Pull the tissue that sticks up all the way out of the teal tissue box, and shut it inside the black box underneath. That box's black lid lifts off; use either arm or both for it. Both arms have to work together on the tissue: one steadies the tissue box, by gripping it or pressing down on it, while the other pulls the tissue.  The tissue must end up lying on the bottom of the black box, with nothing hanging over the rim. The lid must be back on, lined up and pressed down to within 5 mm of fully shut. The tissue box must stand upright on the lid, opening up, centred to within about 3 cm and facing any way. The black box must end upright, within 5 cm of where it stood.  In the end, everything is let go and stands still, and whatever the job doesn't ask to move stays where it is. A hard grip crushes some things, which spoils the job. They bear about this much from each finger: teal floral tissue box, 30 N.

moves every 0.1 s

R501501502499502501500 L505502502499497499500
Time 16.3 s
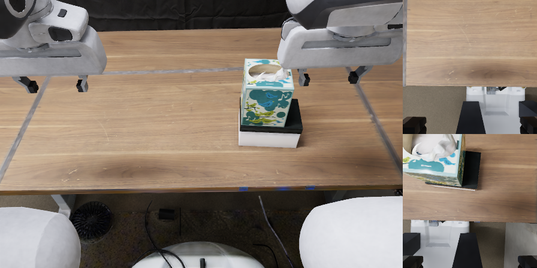C548 R558596365501600497600499503078e559509252 L432596363499600501600501503078e434510248

R502503503499505501500 L509504505498495498500
R503506507498510503492 L521508511496488496489
R505510510496515504492 L532513517494483495489
R508514515494522506492 L546519525491476493489
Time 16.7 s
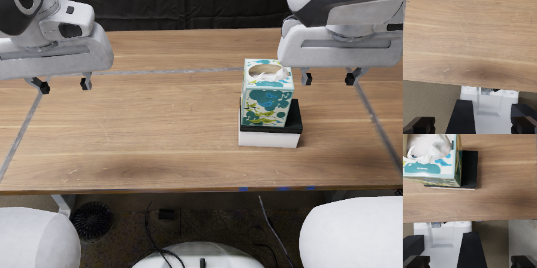C548 R558597365499600496600501497067e559508253 L435597364502600499599498512064e435509250

R511517520493527508494 L557524532489471491491
R513521525492533509483 L566530539487466489481
R515525529491537510493 L572533544486462488492
R515528533490540511483 L574535546485461488482
